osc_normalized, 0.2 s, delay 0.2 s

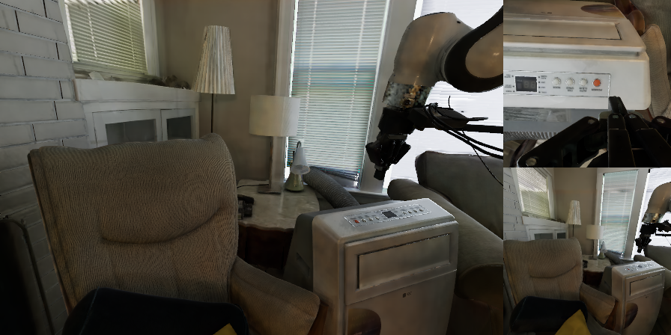R 476 6 419, 12 -7 -99, 43 90 -1, 0. Camera 333 669 584, 63 -73 -27, -75 -66 5

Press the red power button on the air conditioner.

[0.044, -0.030, -0.124, -0.013, -0.016, -0.025, 1.00]
